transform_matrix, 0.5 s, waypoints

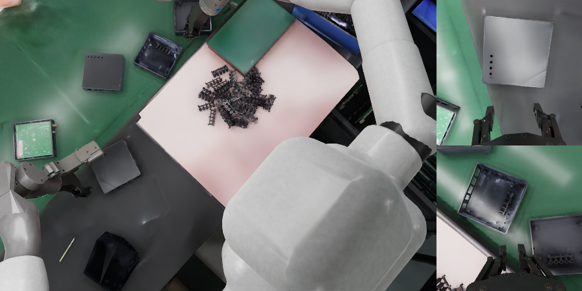R 539 -242 52, 26 38 -89, 66 -75 -12, 17. L 449 244 79, -4 -20 -98, -99 17 1, 59. Camera 132 68 1154, 11 -12 -99, -73 -68 0
right matrix: 0.709 0.655 0.261 0.539 0.549 -0.745 0.378 -0.242 0.443 -0.125 -0.888 0.052; gripper: 0.017
left matrix: -0.166 -0.985 -0.042 0.449 -0.964 0.171 -0.203 0.244 0.207 0.007 -0.978 0.079; gripper: 0.059

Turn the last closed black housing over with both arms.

right matrix: 0.770 0.608 0.194 0.515 0.492 -0.759 0.426 -0.171 0.407 -0.232 -0.884 0.057; gripper: 0.013
left matrix: 0.067 -0.997 -0.029 0.458 -0.966 -0.058 -0.254 0.239 0.251 0.045 -0.967 0.079; gripper: 0.040
